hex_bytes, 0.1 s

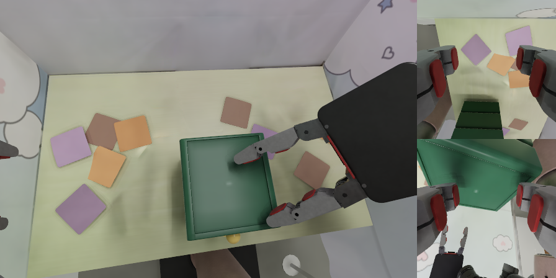R 137 371 17, -59 75 -29, 43 0 -90, 106. L -323 399 15, 0 100 -3, -9 3 100, 106. Camera 629, 11 95 28, 99 -12 0

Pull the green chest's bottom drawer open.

808808818800800800012800800800800800800023
